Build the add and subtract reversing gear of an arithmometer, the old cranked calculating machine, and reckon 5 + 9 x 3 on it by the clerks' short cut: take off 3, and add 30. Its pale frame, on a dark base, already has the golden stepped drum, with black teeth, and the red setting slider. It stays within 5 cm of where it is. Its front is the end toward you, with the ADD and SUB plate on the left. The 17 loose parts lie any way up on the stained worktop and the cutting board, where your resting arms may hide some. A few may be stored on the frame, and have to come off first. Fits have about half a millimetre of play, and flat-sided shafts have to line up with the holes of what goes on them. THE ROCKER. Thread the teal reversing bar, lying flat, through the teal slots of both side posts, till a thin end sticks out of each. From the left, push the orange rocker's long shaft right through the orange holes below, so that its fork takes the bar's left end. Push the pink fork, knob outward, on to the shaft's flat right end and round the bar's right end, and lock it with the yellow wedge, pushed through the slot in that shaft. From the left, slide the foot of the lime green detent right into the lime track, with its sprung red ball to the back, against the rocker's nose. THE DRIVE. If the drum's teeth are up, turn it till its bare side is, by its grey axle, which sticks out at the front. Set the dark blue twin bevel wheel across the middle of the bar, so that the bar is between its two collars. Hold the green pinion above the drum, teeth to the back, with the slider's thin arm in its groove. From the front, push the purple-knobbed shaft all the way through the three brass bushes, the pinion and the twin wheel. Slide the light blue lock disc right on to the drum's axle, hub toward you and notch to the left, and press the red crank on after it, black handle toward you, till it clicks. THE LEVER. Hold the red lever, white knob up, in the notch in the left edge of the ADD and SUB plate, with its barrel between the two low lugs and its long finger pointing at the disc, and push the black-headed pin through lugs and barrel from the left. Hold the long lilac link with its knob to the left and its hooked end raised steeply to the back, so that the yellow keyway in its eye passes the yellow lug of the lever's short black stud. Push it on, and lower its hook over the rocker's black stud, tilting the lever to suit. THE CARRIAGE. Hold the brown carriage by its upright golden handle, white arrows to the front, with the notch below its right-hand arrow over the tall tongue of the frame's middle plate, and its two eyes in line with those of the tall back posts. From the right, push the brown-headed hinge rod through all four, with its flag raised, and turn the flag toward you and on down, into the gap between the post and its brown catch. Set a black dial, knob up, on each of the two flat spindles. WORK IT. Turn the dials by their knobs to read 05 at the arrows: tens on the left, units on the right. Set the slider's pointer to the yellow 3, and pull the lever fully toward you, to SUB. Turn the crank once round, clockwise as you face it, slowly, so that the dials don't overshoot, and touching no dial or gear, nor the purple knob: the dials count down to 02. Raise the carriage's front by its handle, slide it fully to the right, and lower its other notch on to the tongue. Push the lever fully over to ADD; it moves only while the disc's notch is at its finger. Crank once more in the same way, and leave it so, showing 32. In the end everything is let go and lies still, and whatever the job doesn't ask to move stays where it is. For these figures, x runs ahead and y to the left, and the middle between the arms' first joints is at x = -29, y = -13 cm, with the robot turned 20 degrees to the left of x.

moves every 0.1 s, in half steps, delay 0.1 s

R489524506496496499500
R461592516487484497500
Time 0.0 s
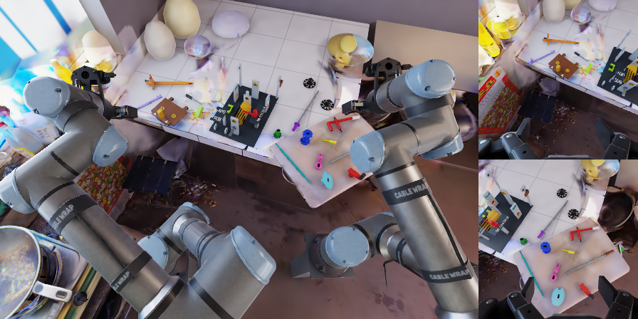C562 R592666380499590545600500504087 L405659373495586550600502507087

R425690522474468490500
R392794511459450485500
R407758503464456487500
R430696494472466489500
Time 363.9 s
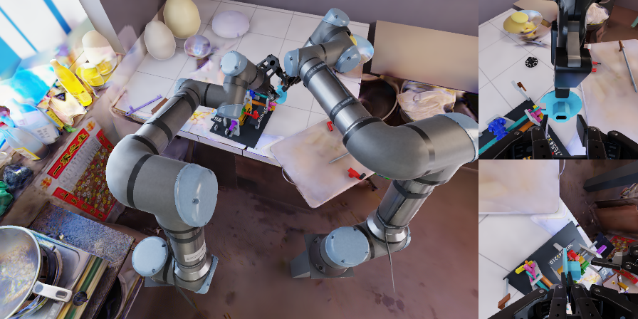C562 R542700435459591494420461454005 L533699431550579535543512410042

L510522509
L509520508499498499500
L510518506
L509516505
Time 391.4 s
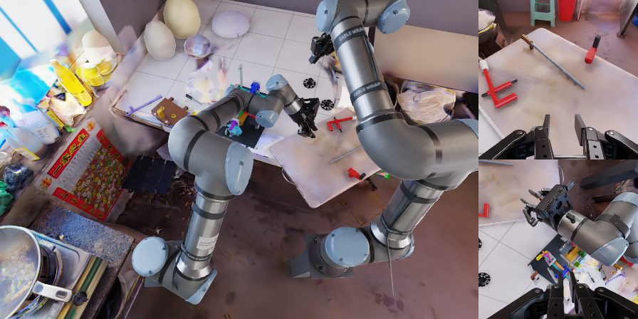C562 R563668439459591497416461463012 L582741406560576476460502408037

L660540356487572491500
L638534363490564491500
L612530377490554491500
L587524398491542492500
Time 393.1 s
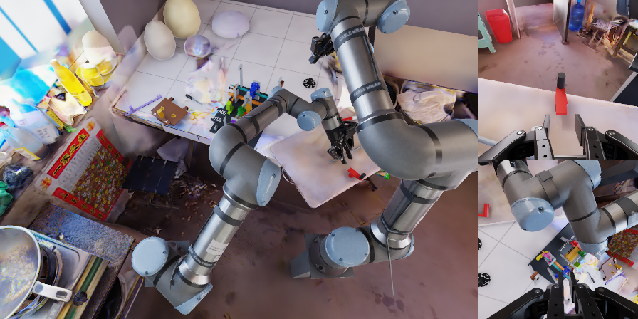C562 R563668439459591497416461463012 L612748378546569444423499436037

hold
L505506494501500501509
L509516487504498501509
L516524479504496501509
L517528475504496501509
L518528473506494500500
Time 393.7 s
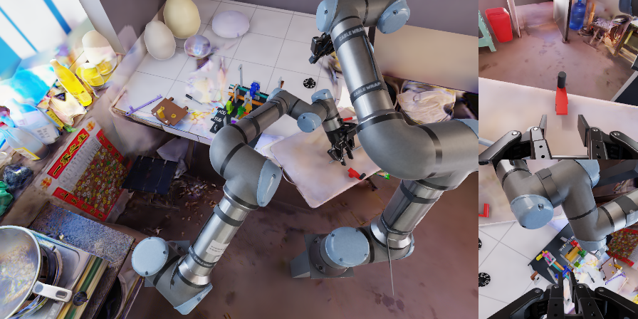C562 R563668439459591497416461463012 L613750377546570445423499436046

L520526472506494500500
L521526470506494500500
L520526472506494500500
L521526470506496500500
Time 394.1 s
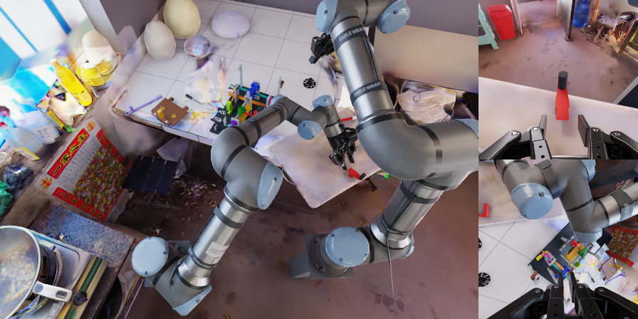C562 R563668439459591497416461463012 L615753374547571447425500434046

L521526473506496500500
L521526473506496500500
L517520478
L516522479
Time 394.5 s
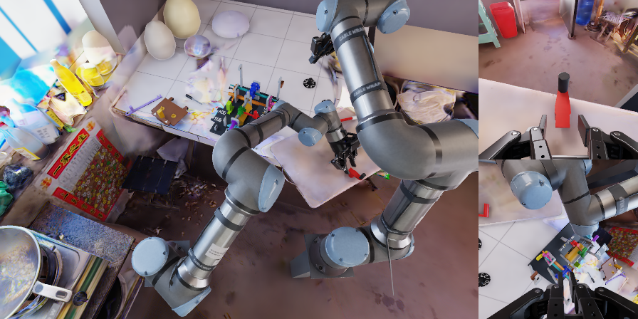C562 R563668439459591497416461463012 L618757371548572450426502432046

L514522481
L512520484
L509518487
L508514488
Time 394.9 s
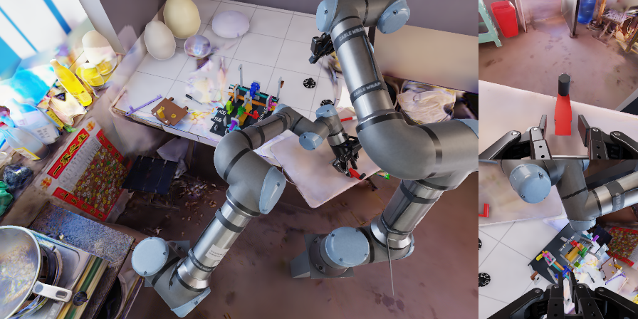C562 R563668439459591497416461463012 L620759369549573451427503432046

L506512490
L505510491
L504508493
L502506494
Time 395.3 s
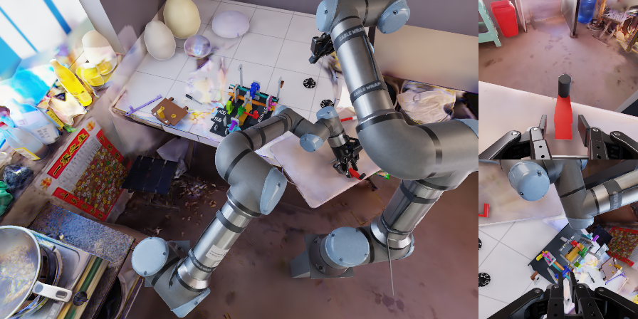C562 R563668439459591497416461463012 L620760368549573451427503432046

L501506496500500500460
L501504496500500500460
L501502499500500500460
hold
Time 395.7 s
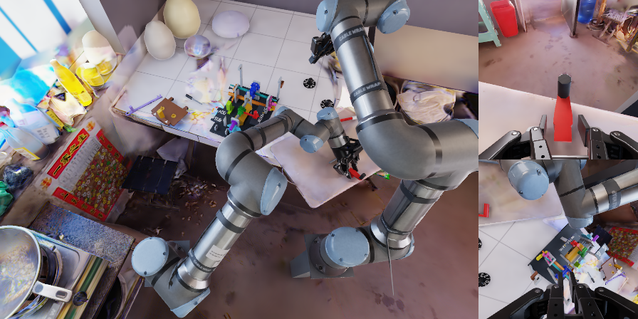C562 R563668439459591497416461463012 L621761367549573451427503432039

L500500500500500500468
L500500500500500500476
L500500500500500500476
L500500500500500500476
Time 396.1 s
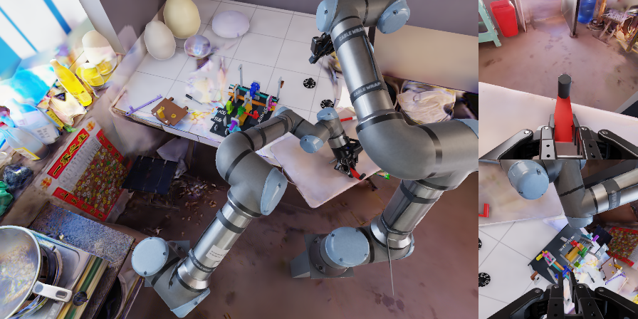C562 R563668439459591497416461463012 L621761367548573451427503432025

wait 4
L500488500
L500476500
L500470500
L500458500
L502448504
L502450504
L502460504
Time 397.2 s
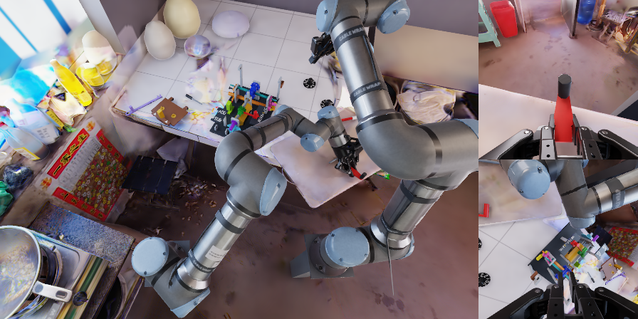C562 R563668439459591497416461463012 L620759367548573451427502432025

L500470503
L500478503
L500484503
L500488503
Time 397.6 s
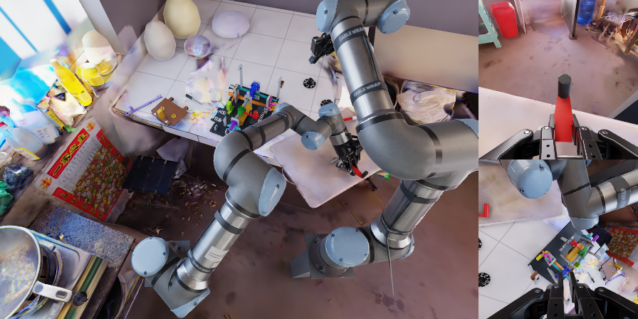C562 R563668439459591497416461463012 L620755367548573451427502432025

L501490501
L501492501
L501494501
L501496501
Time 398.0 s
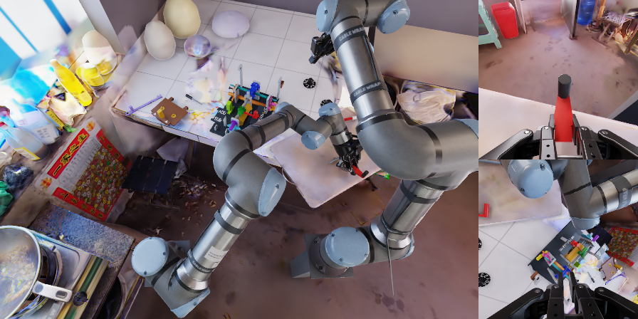C562 R563668439459591497416461463012 L621754367548573451427503432025

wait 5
L496502504
L484502518505502497490
L465502539514504491490
L440502562523508486490
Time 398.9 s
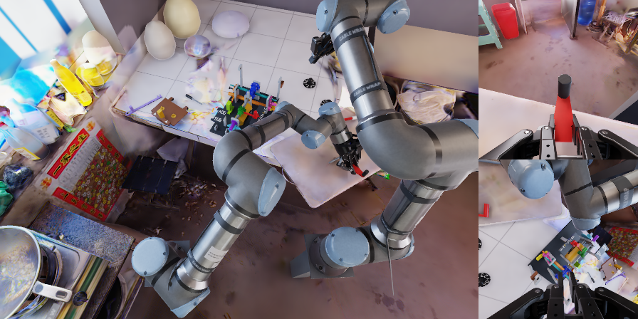C562 R563668439459591497416461463012 L620754368549573452427504432025

L413502586536512481490
L386500607547516477490
L357500625557518475490
L330498635567522476490
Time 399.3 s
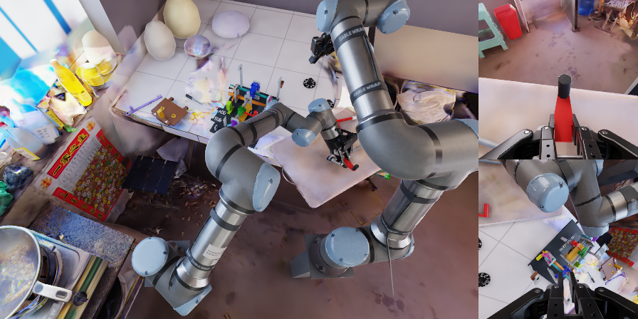C562 R563668439459591497416461463012 L611754377552575459425518437025

L304496639574524477490
L280494636582526479490
L325496601566520486490
L310494594570522490490
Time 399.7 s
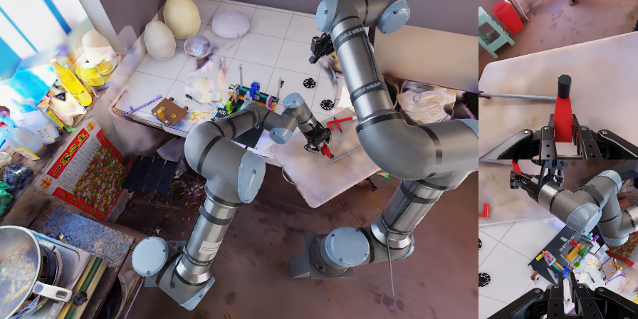C562 R563668439459591497416461463012 L589753394557579477423542453025

L294492585573522496490
L265490581584526499490
L242486571590528505490
L296488549570522506490
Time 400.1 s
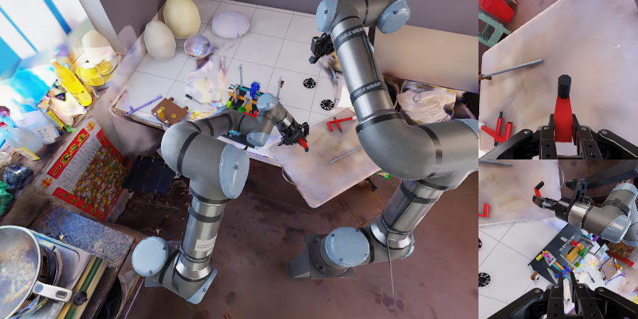C562 R563668439459591497416461463012 L565752405559581496421556476025

L290486535572520513490
L286486518572520518490
L272484507575522524490
L264480491578522529490
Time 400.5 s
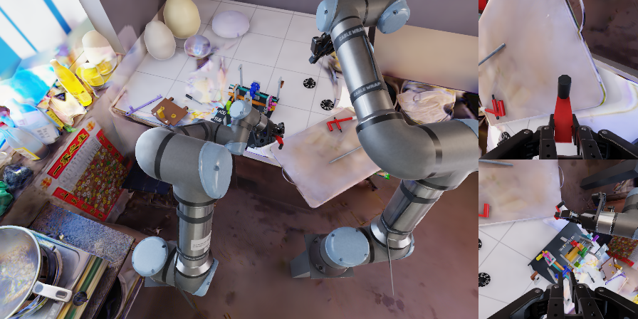C562 R563668439459591497416461463012 L542750411557581514418557498025

L269478477576522535490
L283478465569520537490
L305480455562516539490
L330482451553514536490
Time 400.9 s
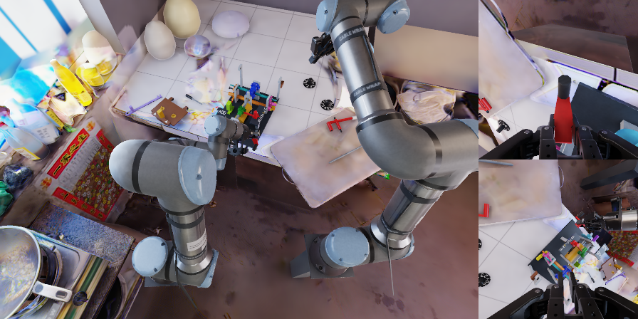C562 R563668439459591497416461463012 L515748410549580535413544523025

L358484452545510534490
L388486457534508528490
L420490467524506521490
L449494476515504513490
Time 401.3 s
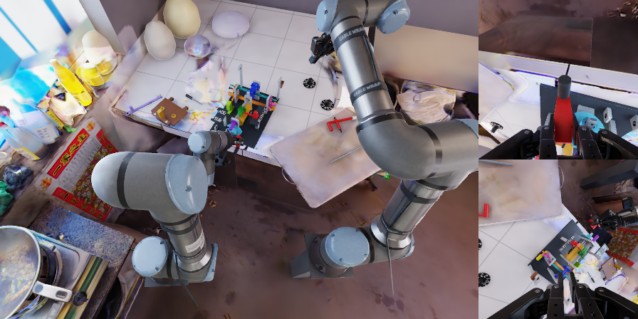C562 R563668439459591497416461463012 L493745404539577551409523536025

L471498485509502508490
L484500491504502504490
L491502495
L496502496
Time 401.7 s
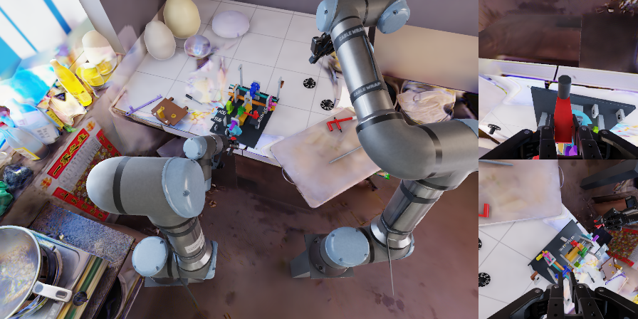C562 R563668439459591497416461463012 L489744402537576554409517538025

L497502497
hold
L492512503506500505490
L472532510515502516490
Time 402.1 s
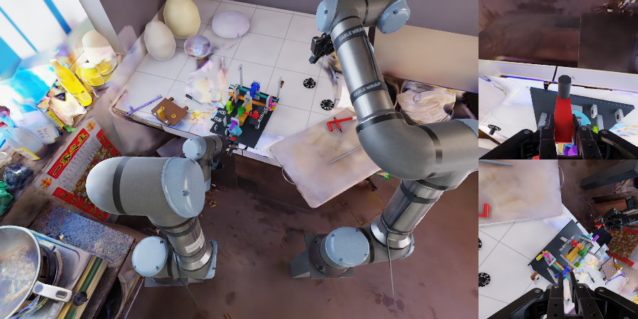C562 R563668439459591497416461463012 L488744402537575555409516538025

L453552514527504527490
L448556513527506530490
L458544508521504524490
L472530505515502516490
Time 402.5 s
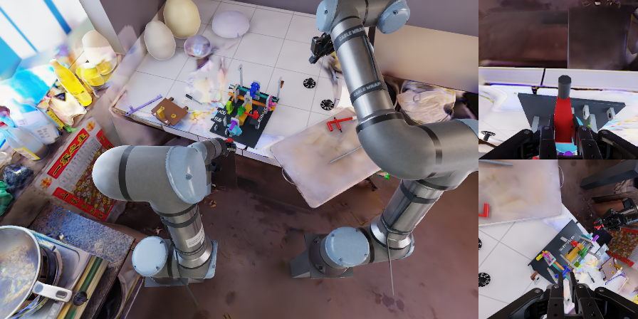C562 R563668439459591497416461463012 L484749403531573560409505541025

L485516502508502509490
L493510502
L496506502
L499504501
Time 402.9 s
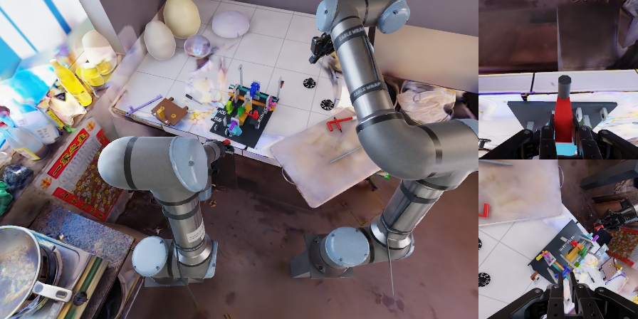C562 R563668439459591497416461463012 L481751404528572564409498542025

hold
hold
hold
hold
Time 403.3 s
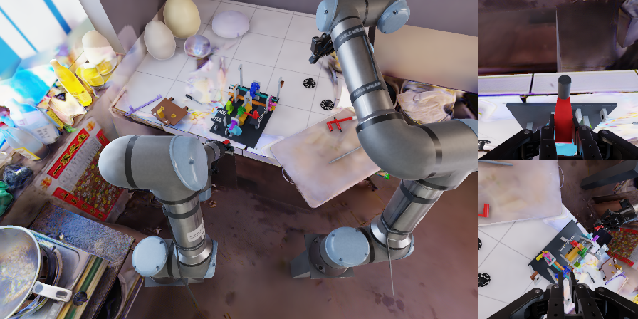C562 R563668439459591497416461463012 L481752404528572564409498542025

hold
L505498510
L508498515501500499490
L508498515
L510500519
L510500522
L508500521
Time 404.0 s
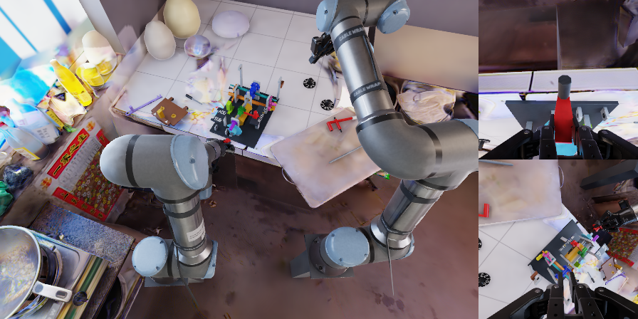C562 R563668439459591497416461463012 L482752406528572564409498542025

L510500519501500499490
L508500518
L509500516
L508500515
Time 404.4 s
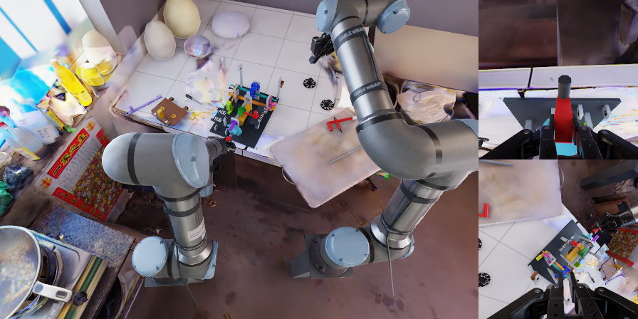C562 R563668439459591497416461463012 L483752408528571564409498542025

L508500515
L508500515
L506500511
L506500511
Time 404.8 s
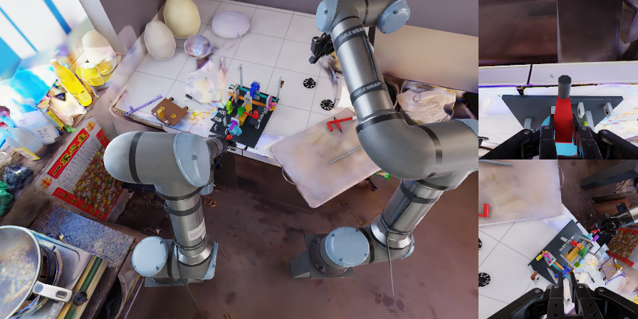C562 R563668439459591497416461463012 L484752410529571564409499542025

L506500511
L506500511
L506500511
L506498511
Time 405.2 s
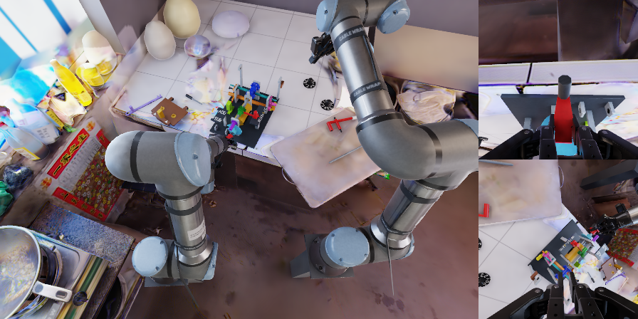C562 R563668439459591497416461463012 L485752411528571564409499542025

L505498510
L505498510
L505498510
L505498510
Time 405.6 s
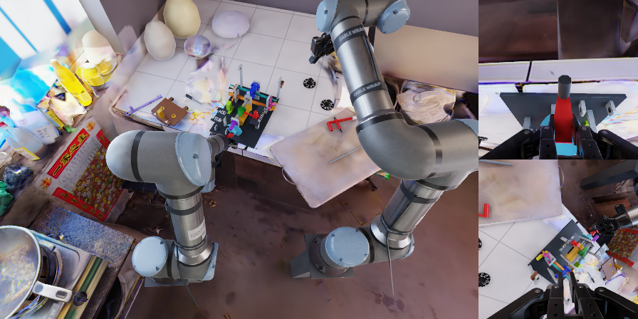C562 R563668439459591497416461463012 L485752412528571564409499542025

L505498510
L503498508
L503498508
L503498508
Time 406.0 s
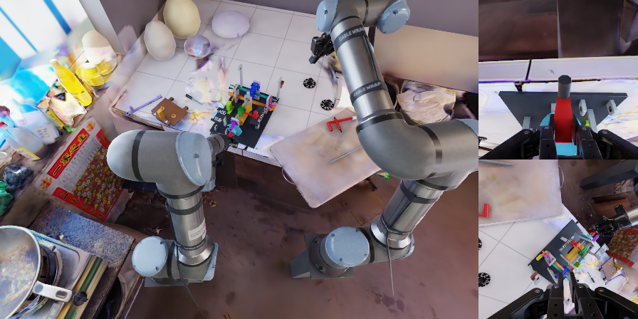C562 R563668439459591497416461463012 L486752413528571564409499542025

L503498508
L505498510
L505498510
L505498510
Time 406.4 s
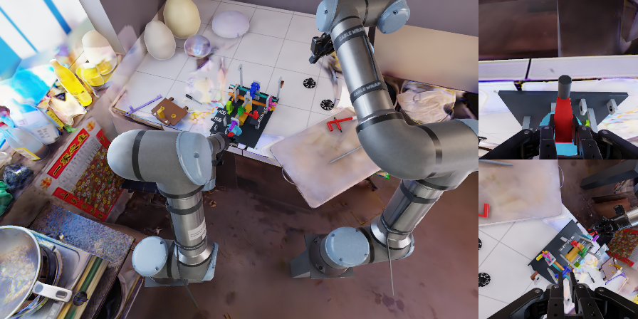C562 R563668439459591497416461463012 L486752414528571564409499542025

L505498507
L503498505
L503498503
L503498503
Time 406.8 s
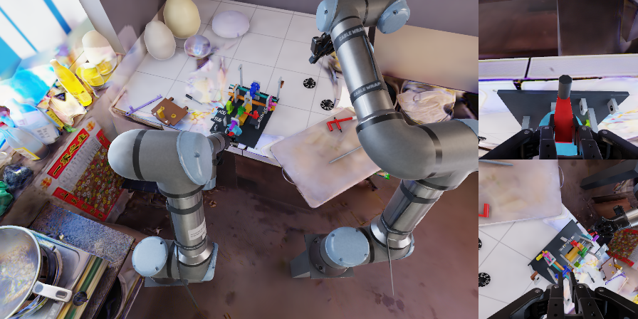C562 R563668439459591497416461463012 L486752414528571564409499542025

L503498503
L503496503
L503496503
L503496503
L503496503
L503496503
L503496503
L503496503
L503496503
L503496503
L503496503
L501496501
L501496499
L500496497
L498496496
L498496493501498499490
L498498493
L498498493
L498498496
L498498496
hold
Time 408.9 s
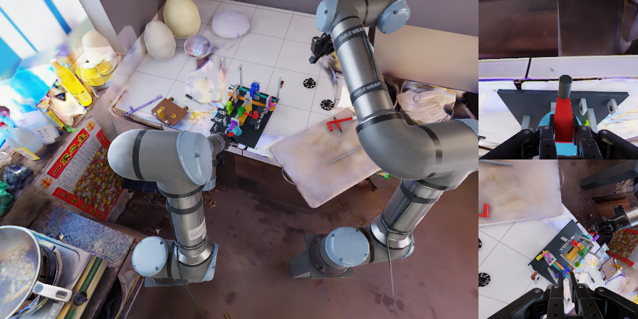C562 R563668439459591497416461463012 L486752414528571564409499541025

hold
hold
L500498500500500500514
L501498501500498500509
L498490493500498500509
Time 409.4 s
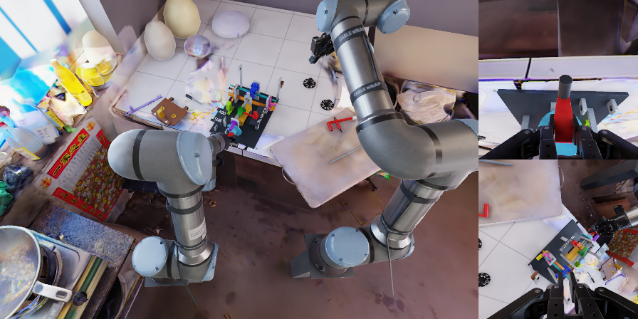C562 R563668439459591497416461463012 L486752414528571564409499541025

L495482485500498500509
L492472479
L490470472
L487468470
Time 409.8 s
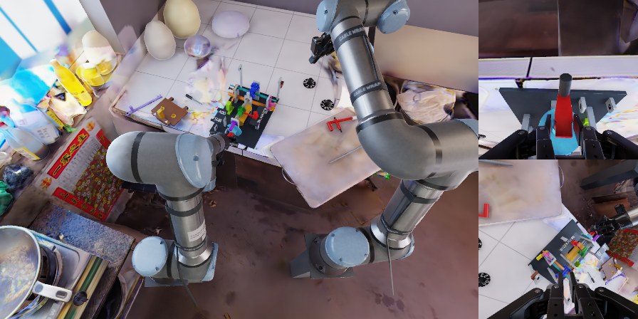C562 R563668439459591497416461463012 L486750413528571565408499540033

L487466470
L487466467
L487468470
L490476475
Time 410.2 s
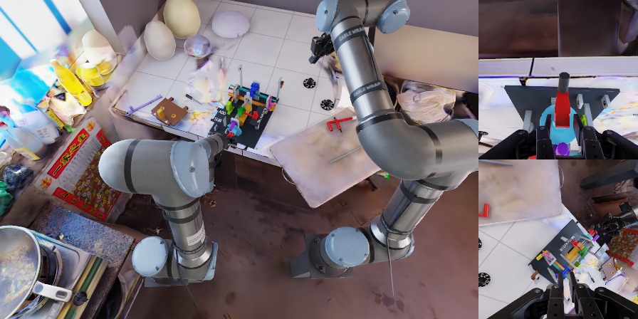C562 R563668439459591497416461463012 L484746409528571565408499540033

L493484483
L495490490
L497496495
L498498496
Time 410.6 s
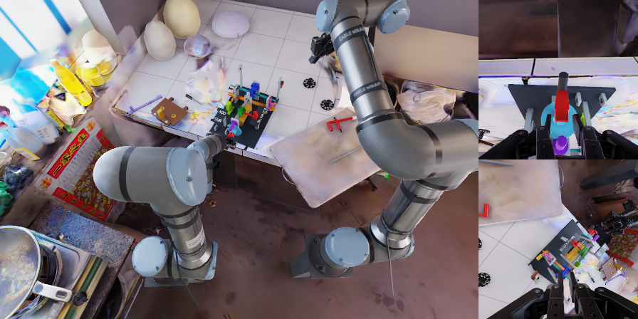C562 R563668439459591497416461463012 L483744407528571565408499540033

hold
R504504504499504501500
R521520513494514500500
R543546527487528499500
R570578541477544499500
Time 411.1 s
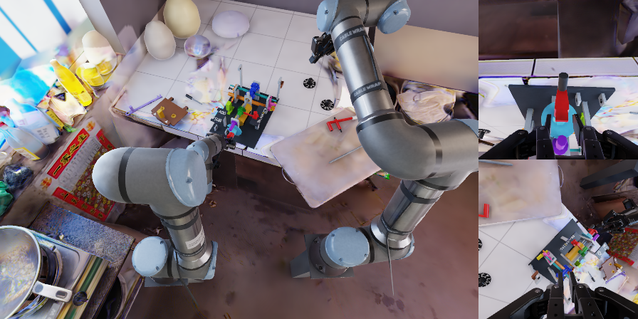C562 R564668439459591498415461465012 L483744407528571565408499540033

R601612555467562498500
R631642563457578497500
R658670566450592496500
R684692561445602496500
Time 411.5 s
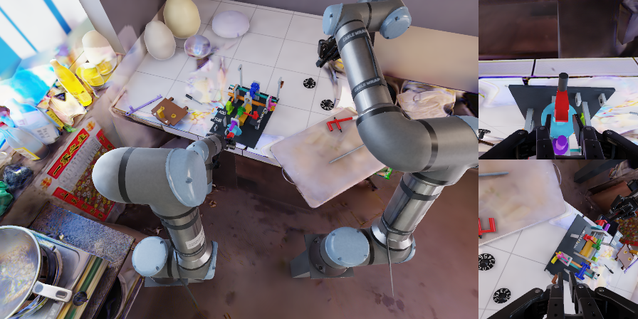C562 R575680445459591496409459490012 L483744407528571565408499540033

R647654545456582498500
R661668536453586499500
R673680525450592499500
R638646516459574498500
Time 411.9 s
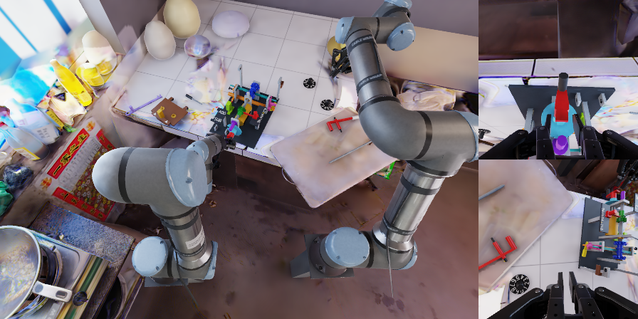C562 R595700452458590494413462533012 L483744407528571565408499540033

R656664508454582497500
R667676496452588497500
R680692484448594499500
R645654481459576498500
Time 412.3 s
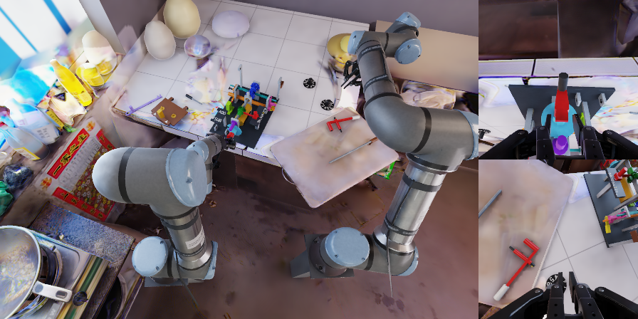C562 R614719453456589492431472567012 L483744407528571565408499540033

R641654473457574500500
R631646467460570500500
R625642461460568500500
R611626462465560501500
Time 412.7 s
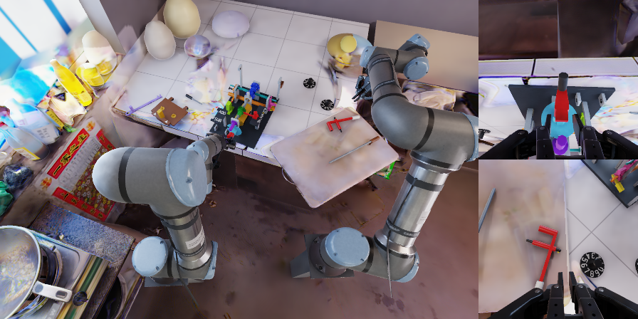C562 R631738451453588490456487589012 L483744407528571565408499540033

R585598468473546500500
R555566477482532500500
R532540485489518501500
R515522492494510500500
